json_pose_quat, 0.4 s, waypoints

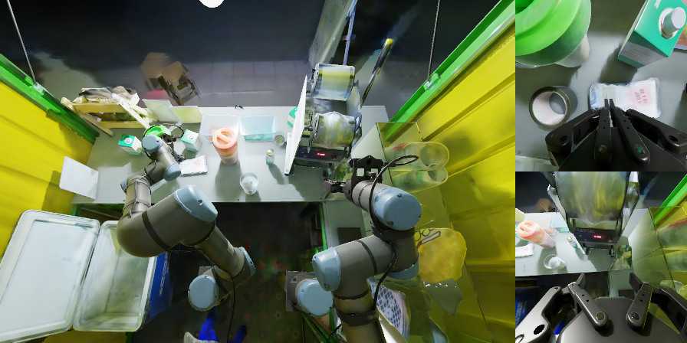R 371 -265 437, 49 -1 -87, 0 -100 1, 88. L 590 463 70, 19 3 -98, 17 -99 0, 4. Camera 118 4 1117, 38 2 -92, 5 -100 -1
{"right": {"position": [0.371, -0.265, 0.437], "rotation": [0.003, 0.967, 0.000, 0.255], "gripper": 0.088}, "left": {"position": [0.590, 0.463, 0.070], "rotation": [0.006, -0.992, -0.086, -0.096], "gripper": 0.004}}

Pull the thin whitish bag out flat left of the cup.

{"left": {"position": [0.572, 0.447, 0.230], "rotation": [0.007, -0.992, -0.086, -0.098], "gripper": 0.000}}
